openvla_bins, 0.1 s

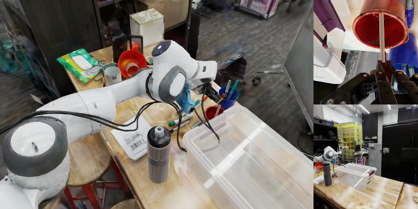R 237 -15 886, 66 45 60, -34 -54 77, 10. Camera 772, 0 -68 -73

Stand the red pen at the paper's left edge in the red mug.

129 129 128 128 128 128 1
